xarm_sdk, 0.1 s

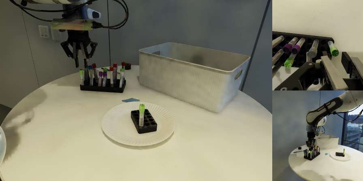R 517 118 112, -1 0 -100, -39 92 0, 30. Camera -57 -355 346, 83 34 -44, 39 -92 3
arm.set_servo_cartesian([517.0, 117.8, 111.8, 179.8, -0.3, -156.8])
arm.set_gripper_position(294)

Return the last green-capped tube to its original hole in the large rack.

arm.set_servo_cartesian([489.2, 76.4, 134.2, 179.8, -1.3, -158.7])
arm.set_gripper_position(288)
